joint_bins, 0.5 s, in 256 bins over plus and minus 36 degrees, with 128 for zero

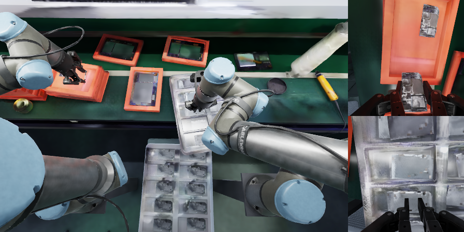R joints -36 -93 -132 -41 92 45, 348 -94 59, 4 7 -100, 16 -99 -6, 20. L joints -62 -87 -126 -51 81 -61, 469 412 131, 18 -6 -98, 98 -2 18, 43. Camera 64 5 751, 34 1 -94, 1 -100 0

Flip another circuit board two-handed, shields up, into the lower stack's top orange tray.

129 127 129 127 128 129 57 90 108 124 177 198 101 93
